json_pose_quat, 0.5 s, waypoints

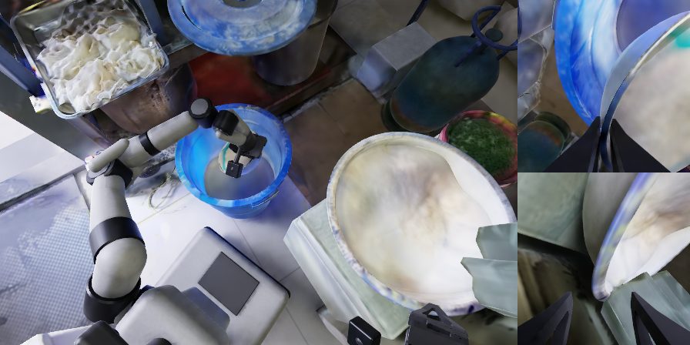R 300 -332 849, 66 -17 -73, 70 48 52, 48. L 474 144 549, 15 -24 -96, -16 95 -27, 8. Camera 216 -51 1324, 26 19 -95, 58 -81 0
{"right": {"position": [0.300, -0.332, 0.849], "rotation": [0.350, 0.497, 0.786, 0.111], "gripper": 0.048}, "left": {"position": [0.474, 0.144, 0.549], "rotation": [0.066, -0.091, 0.985, -0.130], "gripper": 0.008}}

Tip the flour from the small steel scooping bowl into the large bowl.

{"right": {"rotation": [0.349, 0.497, 0.787, 0.111], "gripper": 0.050}, "left": {"position": [0.460, 0.129, 0.591], "rotation": [0.067, -0.083, 0.983, -0.151], "gripper": 0.000}}
